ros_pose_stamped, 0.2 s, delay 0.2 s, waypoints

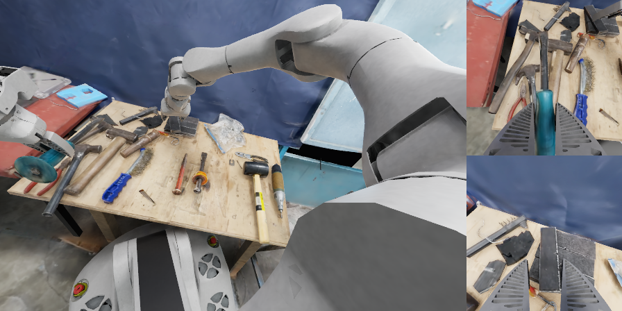R 586 -153 71, 57 -5 -82, -12 -99 -2, 62. L 378 188 132, 31 -22 -92, -41 -91 8, 39. Base. Head -27 47. Camera -114 -3 577, 59 -44 -68, -40 -89 23
right_pose: {position: {x: 0.5865, y: -0.1530, z: 0.0706}, orientation: {x: 0.953, y: -0.061, z: 0.298, w: 0.009}}
right_gripper: {position: 0.0622}
left_pose: {position: {x: 0.3782, y: 0.1883, z: 0.1321}, orientation: {x: 0.961, y: -0.197, z: 0.177, w: 0.080}}
left_gripper: {position: 0.0392}
base: {forward: 0.0000, left: 0.0000, turn_left: 0.000}
head: {pan: -0.478, tilt: 0.823}

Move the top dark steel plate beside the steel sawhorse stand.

right_pose: {position: {x: 0.5946, y: -0.1549, z: 0.0714}, orientation: {x: 0.950, y: -0.058, z: 0.306, w: 0.013}}
right_gripper: {position: 0.0639}
left_pose: {position: {x: 0.3780, y: 0.1882, z: 0.1326}, orientation: {x: 0.961, y: -0.199, z: 0.177, w: 0.080}}
left_gripper: {position: 0.0000}
base: {forward: -0.0004, left: 0.0001, turn_left: -0.001}
head: {pan: -0.479, tilt: 0.816}
